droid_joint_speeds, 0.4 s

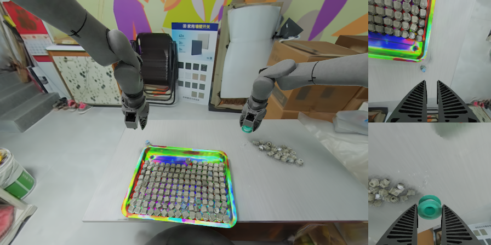R joints 50 -42 -124 -74 -18 17 53, 673 -323 124, 32 -17 -93, 54 84 4, 57. L joints -85 17 162 -100 5 -19 -32, 587 243 198, 33 17 -93, -9 98 15, 25. Base. Camera 50 26 654, 78 0 -63, 0 -100 0

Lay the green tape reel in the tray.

[0.03, 0.58, 0.00, -0.24, 0.05, -0.20, 0.01, 0.56, 0.00, 0.00, 0.00, 0.00, 0.00, 0.00, 0.00, 0.80, 0.000, 0.000, -0.007]
